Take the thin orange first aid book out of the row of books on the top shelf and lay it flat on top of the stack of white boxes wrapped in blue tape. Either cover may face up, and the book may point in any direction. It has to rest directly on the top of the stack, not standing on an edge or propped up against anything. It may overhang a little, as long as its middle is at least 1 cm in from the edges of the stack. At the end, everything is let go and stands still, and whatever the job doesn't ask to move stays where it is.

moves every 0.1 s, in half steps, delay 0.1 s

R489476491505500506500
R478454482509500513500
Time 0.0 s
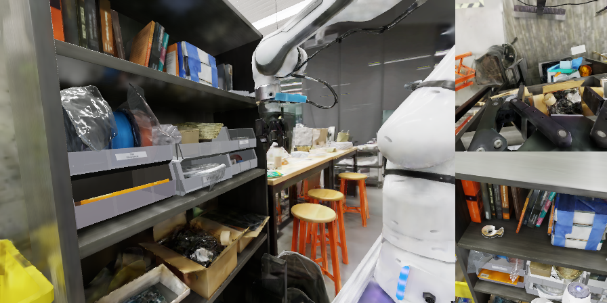C506 R542518411508600496426504433088e616430325

R461416467516500525500
R448384454521502534500
R441364445525504538500
R438358439528504542500
R438360439528504542500
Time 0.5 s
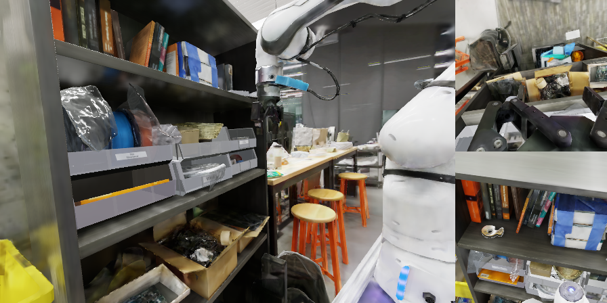C506 R535503407494600506427499432088e623434318

R439364441526504542500
R437366445526504542500
R433368448526504542500
R429368450526504542500
R427370450524504542500
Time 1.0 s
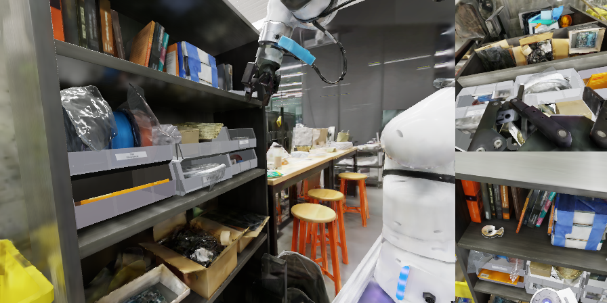C506 R523479397469592523427493432088e634443308

R424370453524504542500
R420370455524504544500
R416372459526504544500
R412376462526504544500
R409380466526502544500
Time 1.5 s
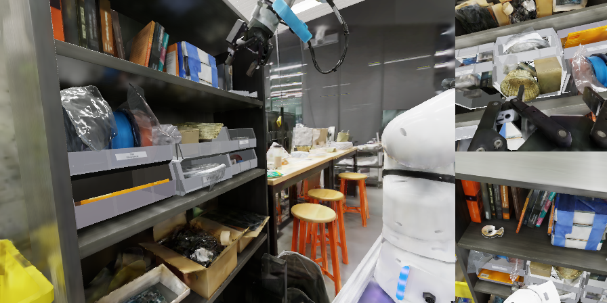C506 R508455389447575538430486430088e637448303

R405384470524502544500
R402390479524502544500
R396394487524504544500
R389402498526504544500
R384408506526504544500
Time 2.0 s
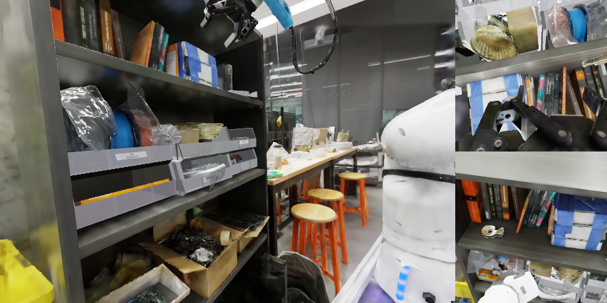C506 R491434383428549549435479426088e634447301

R399428513519504536500
R419448517512504527500
R439460515508504519500
R453466512505502516500
R462470507505502514500
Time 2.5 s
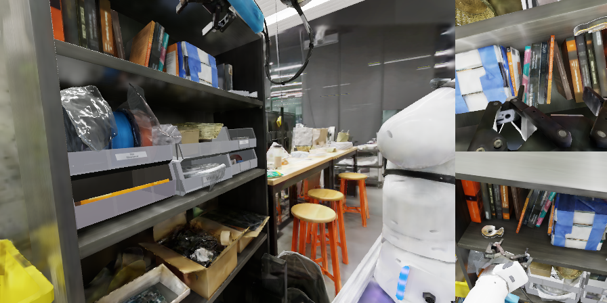C506 R477425384421528555439477424088e624443300

R468474507503502512500
R470476507503502512500
R472478506503502510500
R472478506503502510500
R474480506503502508500
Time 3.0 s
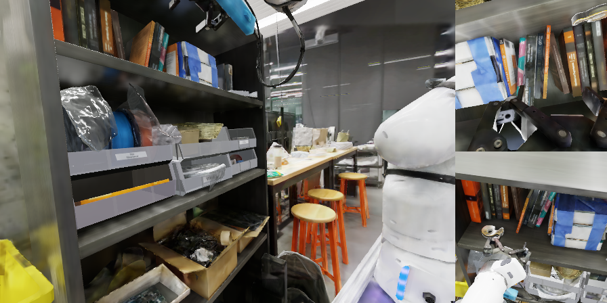C506 R472422385420522556440476424088e620442300

R480482506501502508500
R486484505501502506500
R488486505
R490488505
R490488503
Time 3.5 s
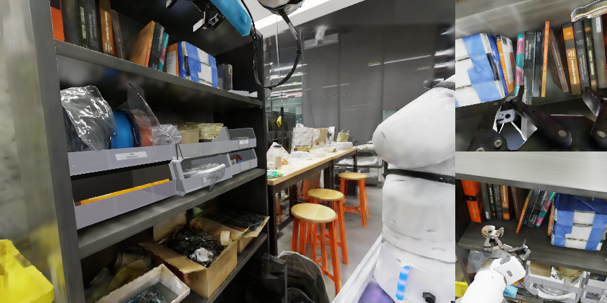C506 R471421385420520556441476423088e618441300

R492490505
R494494503
R496496502
hold
hold
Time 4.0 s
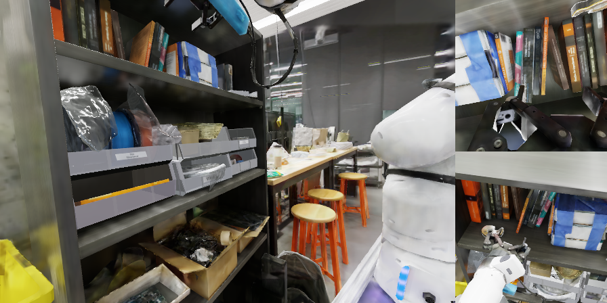C506 R469419386420519557440475424088e616441300

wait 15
R479510512
R458518524
R433526538
R416528554
R416522554
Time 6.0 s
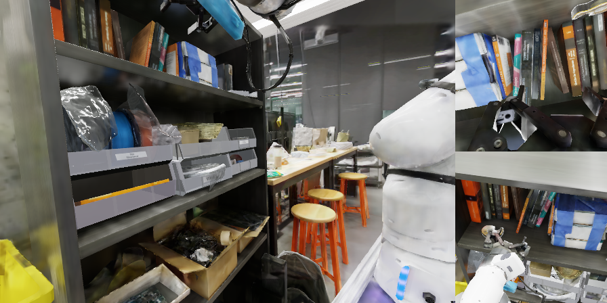C506 R465423388420519556441475424088e612439302

R413516556
R411514556
R418510549
R416508552498500502500
R418506551
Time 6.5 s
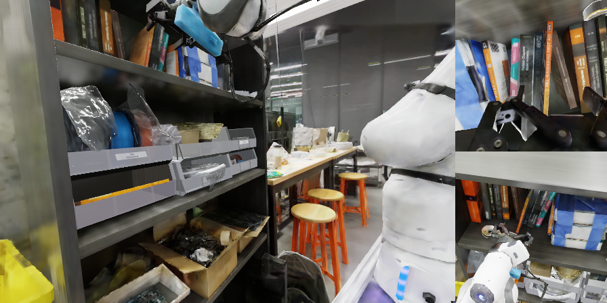C506 R451428397420520557440474424088e598434308

R424504547
R439500537
R449496533
R456494526
R460494524
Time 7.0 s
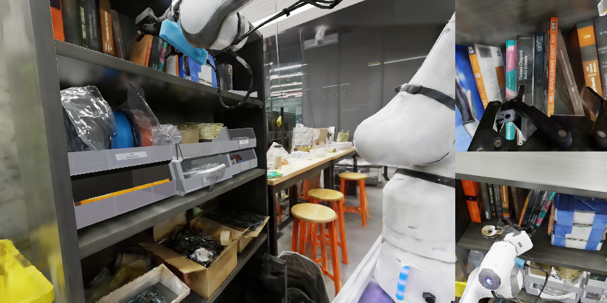C506 R441431404420520557440473425088e587432315

R464496521
R471494517
R475494514
R477494514
R477496514
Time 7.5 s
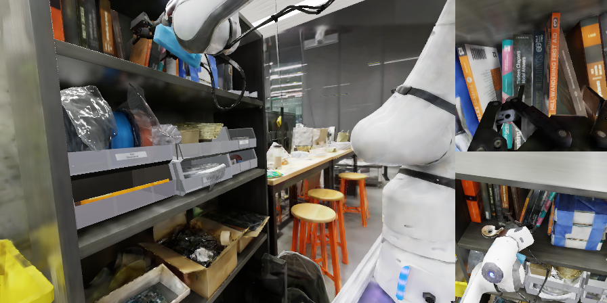C506 R436431406420520557440473425088e582432318

R481496512
R483494512
R483494512
R487492509504498500460
R489492507504498500460
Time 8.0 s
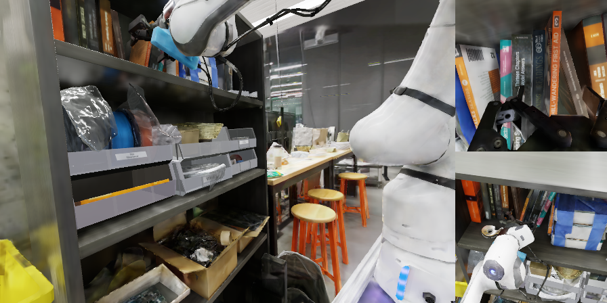C506 R434432408420520557440473425087e580432319

R490492505502500500460
R492494505502500500460
R492494503502500500460
R494494505502500500460
R494494505502500500460
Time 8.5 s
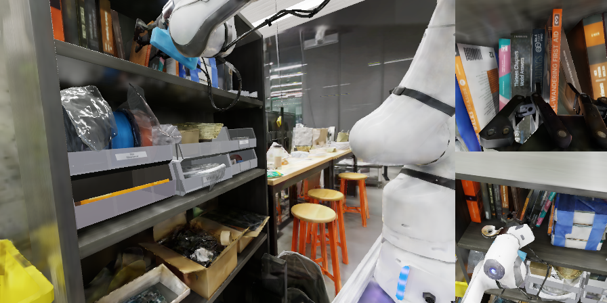C506 R433432408420519556440473424038e580432320

R496496504502500500468
R498498502500500500478
R498500498500500500489
R500500498500500500490
R500500498500500500490
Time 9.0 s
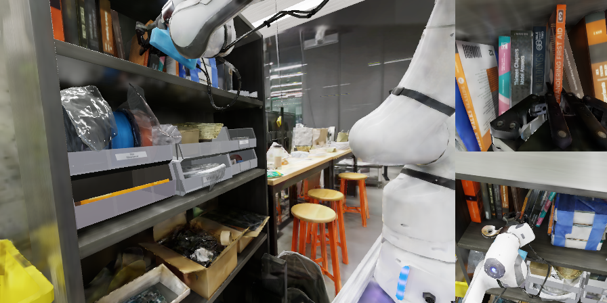C506 R433431409420519557440473424011e580432320

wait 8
R511498489
R522496480
R545494464
R568494452
R585494440
R597496435
R590496446
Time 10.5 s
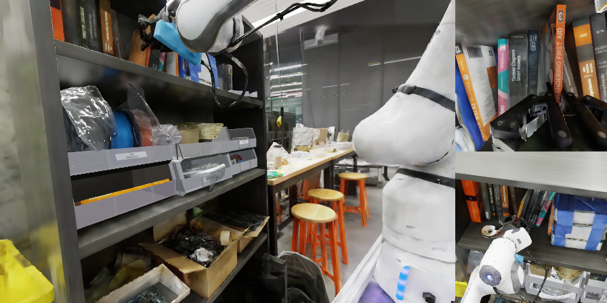C506 R438430402419519555442473423011e586432316

R592498446
R596498445
R588500454
R592494456491502507490
R599488459481502514490
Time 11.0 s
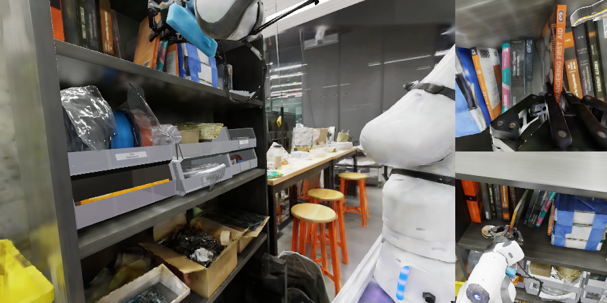C506 R450429391419519555442472423011e599435307

R588478476470500521490
R578470491462500525490
R563464511456500528490
R550462524452498528490
R545458534452498530490
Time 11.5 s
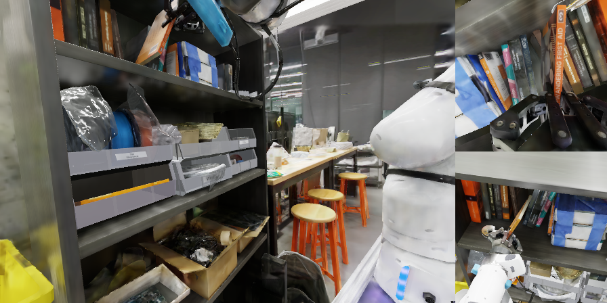C506 R461423386416516551448451430011e611436306

R540456539452496530490
R536452545452494530490
R534448549450494530490
R535444557450492530490
R536442563450492530490
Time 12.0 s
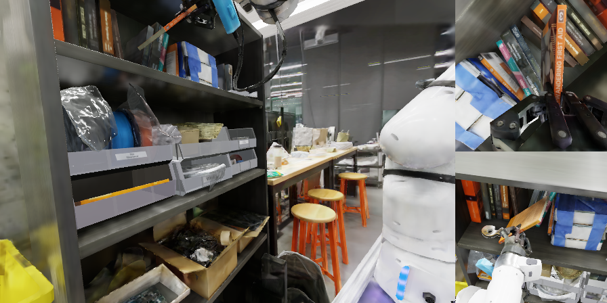C506 R469413393413513547461425447011e619434314

R536446569452492530490
R537450573454492528490
R527466560464492521490
R526474562468492519490
R526480568470492519490
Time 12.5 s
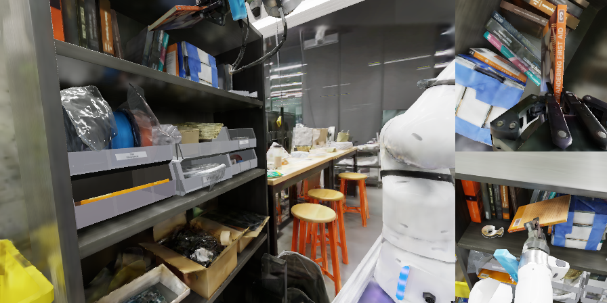C506 R478403406410508543477408467011e625432325

R529482574470492519490
R529488584471492517490
R528494588473492516490
R526498590475492514490
R512504563483492510490
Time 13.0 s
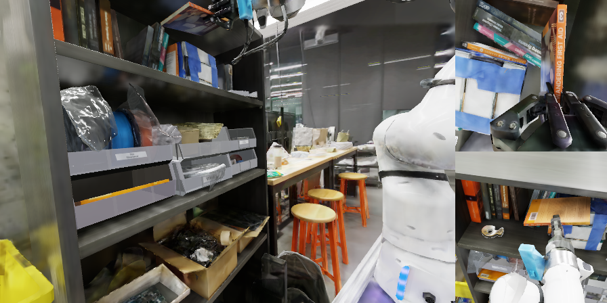C506 R486398420409503541489402484011e630432335

R504508566487492507490
R500512570487492509490
R500516586485492509490
R496516569489494507490
R482520570490494505490
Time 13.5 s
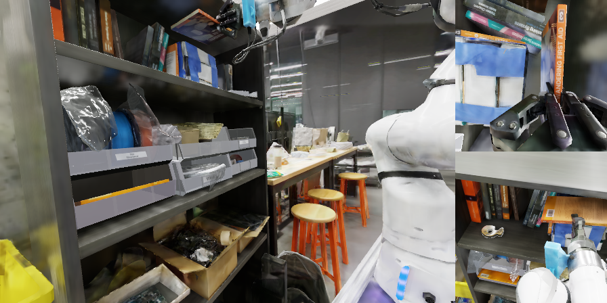C506 R490398434408501539496400494011e632432345

R468522569492494505490
R460524576492494505490
R462524566494494503490
R459526556
R458526542
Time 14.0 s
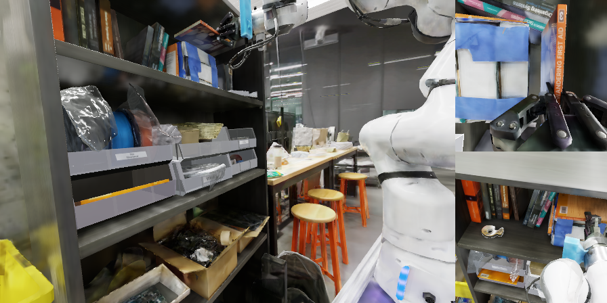C506 R489401447408500538500400499011e630432356

R459528534
R460528530
R464526525
R472520519
R473522514
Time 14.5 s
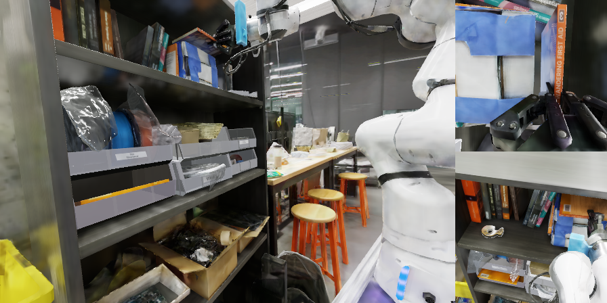C506 R485404452407500537500400500011e627432362

R475524512
R475528512
R473530512
R475528510
R478524506
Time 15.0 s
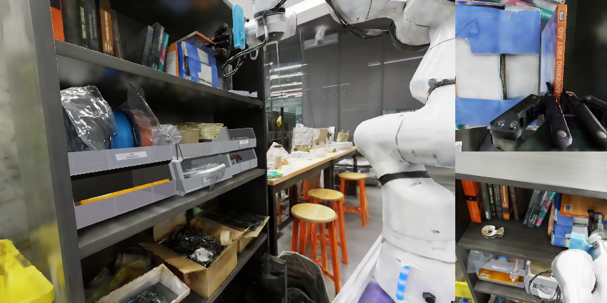C506 R483406454407500537500400500011e625432364

R480518504
R484516501
R484516501
R484516501
R486514503
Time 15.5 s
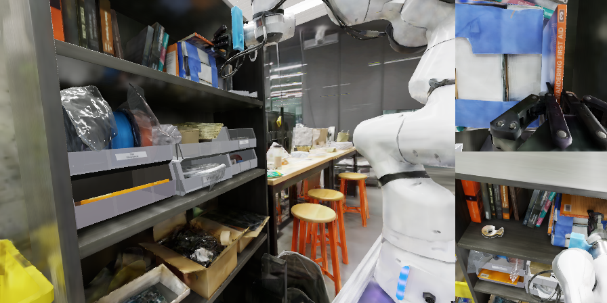C506 R482407454407500537500400500011e625432366

R490508503
R494504503
hold
hold
hold
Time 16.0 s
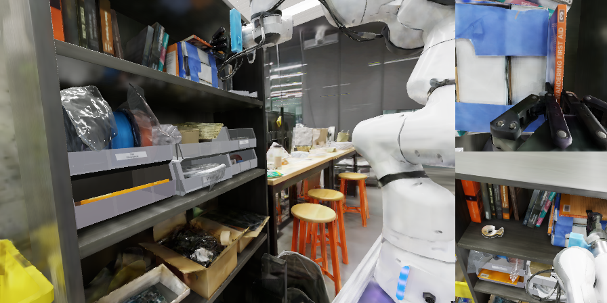C506 R480408454407500536500400500011e624433367

hold
R502500500498500500530
R502500500498500500530
R502500500498500500528
R500506500498500500518
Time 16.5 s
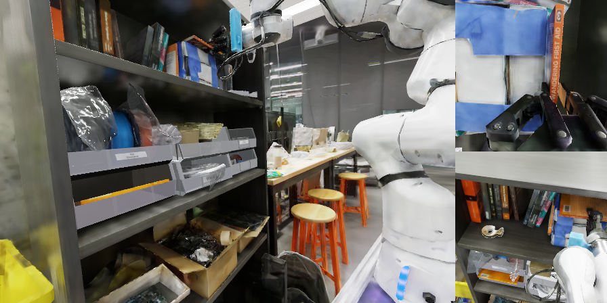C506 R481408455407500537500400499027e624433367

R500510498498500500508
R498510498
R498510498
R498510498
R498510498
R498508498
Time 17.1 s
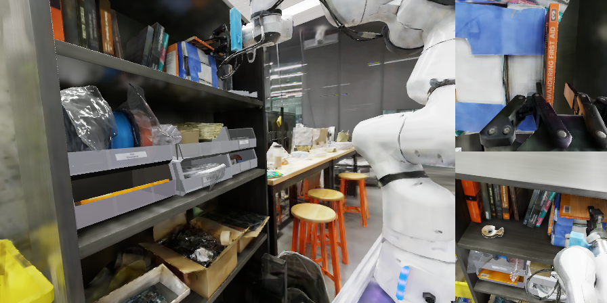C506 R481407455407499537501400500041e624433367

R500508498
R500508498
R527508486
R552508477
R564506472
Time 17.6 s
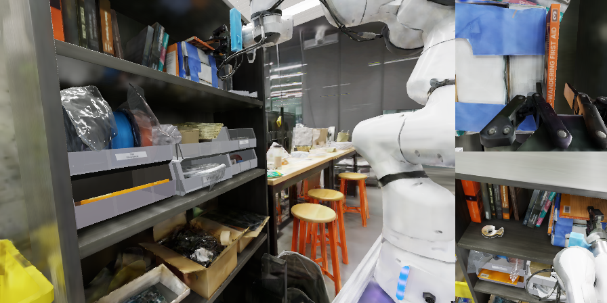C506 R481408455407500537501400500041e625433367

R571496468
R569486466
R561486467
R552486469
R544488472
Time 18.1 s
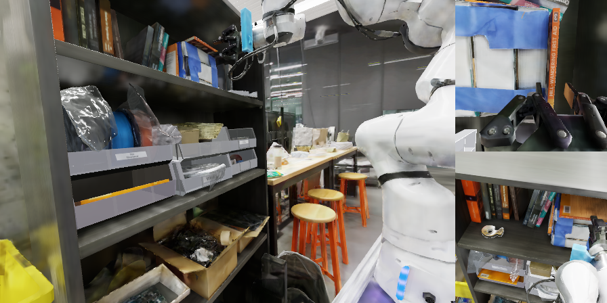C506 R491410452408500538500400500041e633435362

R536488475
R532488477
R528488477
R528488479
R528488479
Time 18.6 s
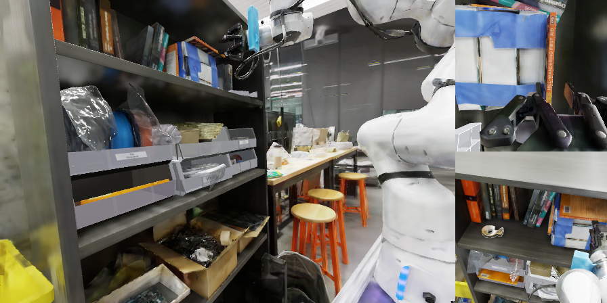C506 R496410449407499538501400500041e637436359

R523486482
R519486484
R513486487
R511486489
R509486489
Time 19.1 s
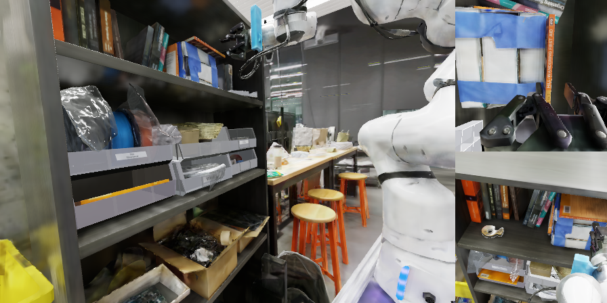C506 R498410448407499537501400500041e639437357

R509486489
R509488491
R508494495
R504498498
hold
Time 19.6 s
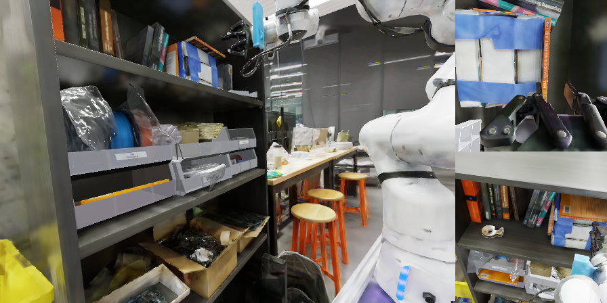C506 R499408447407500537500400500041e640437355

hold
hold
hold
hold
hold
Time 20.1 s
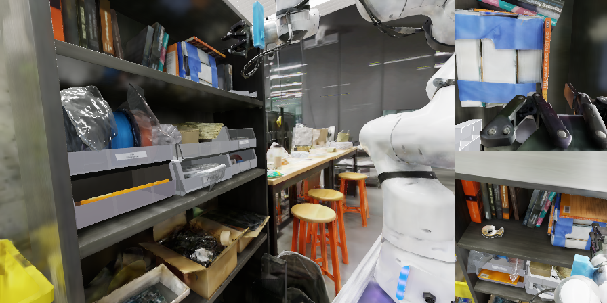C506 R499409447407500537500400500041e640437355

hold
hold
hold
hold
hold
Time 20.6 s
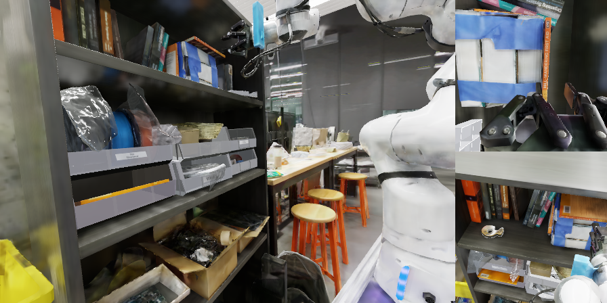C506 R499409447407500537500400500041e640437355

hold
hold
hold
hold
hold
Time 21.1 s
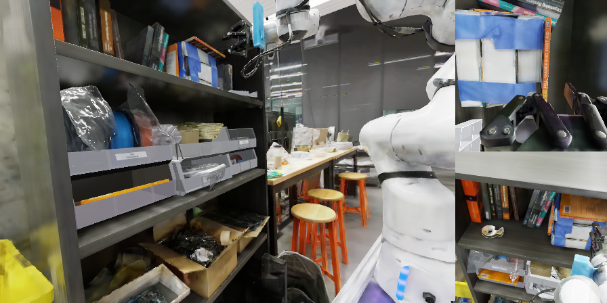C506 R499409447407500537500400500041e640437355

done
